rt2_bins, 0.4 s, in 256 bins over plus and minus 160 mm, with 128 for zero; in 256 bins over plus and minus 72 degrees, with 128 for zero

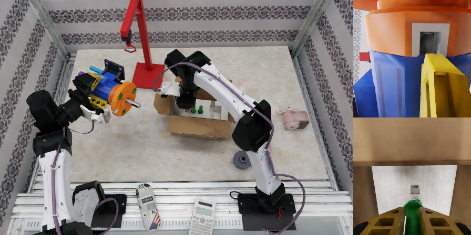R 338 -14 164, 9 10 -99, 99 -14 8, 12. L 289 252 329, 79 -59 -15, -13 7 -99, 86. Camera -169 3 956, 49 2 -87, 0 -100 -2

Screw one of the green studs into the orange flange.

0 131 126 121 128 127 129 255 128 128 128 128 128 128 130
